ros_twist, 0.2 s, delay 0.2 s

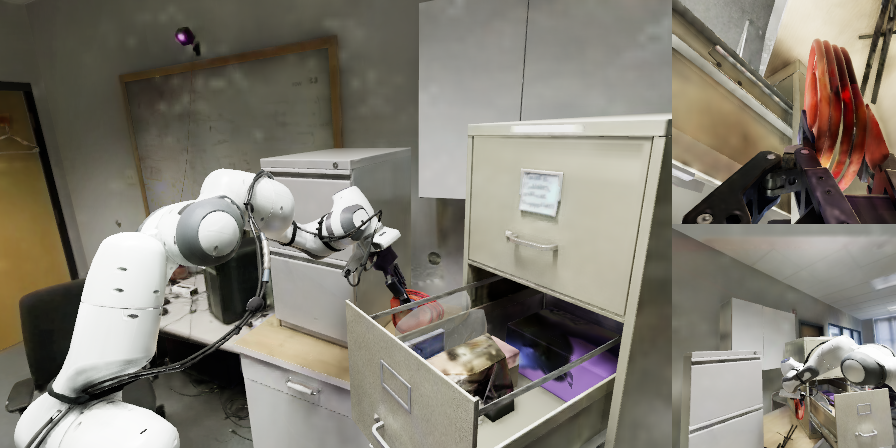R 714 -178 314, 16 -46 -88, 94 35 -1, 31. Camera -168 -547 789, 80 54 -26, 54 -84 -5

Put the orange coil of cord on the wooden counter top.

twist: {linear: {x: 0.036, y: 0.000, z: -0.124}, angular: {x: -0.01, y: 0.02, z: -0.15}}
gripper: {position: 0.000}
